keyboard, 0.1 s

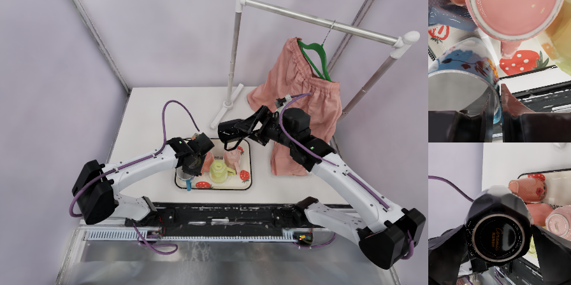R 93 580 381, -64 37 67, 54 84 5, 78. L -101 757 282, 7 97 25, 95 2 -31, 6. Camera 856, -2 87 49, 100 3 0

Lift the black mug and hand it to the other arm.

R> x41 L> x6
